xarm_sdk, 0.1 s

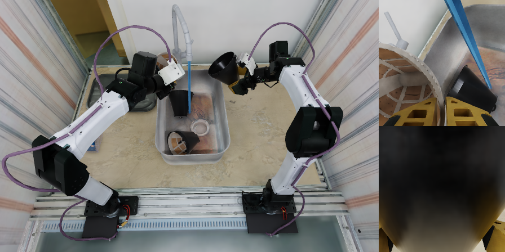R 446 -187 232, 34 75 -56, 92 -40 1, 77. L 406 64 280, 68 -46 -57, -73 -52 -44, 3. Camera -119 0 849, 49 0 -87, -1 -100 -1
right.set_servo_cartesian([445.9, -186.6, 232.4, 179.0, -55.8, 67.1])
right.set_gripper_position(704)
left.set_servo_cartesian([405.7, 63.5, 280.0, -142.2, -43.7, -82.4])
left.set_gripper_position(27)

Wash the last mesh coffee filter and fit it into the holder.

right.set_servo_cartesian([445.8, -185.8, 239.7, 176.4, -56.6, 69.5])
right.set_gripper_position(326)
left.set_servo_cartesian([365.3, 9.9, 265.4, -149.9, -38.2, -92.0])
left.set_gripper_position(0)
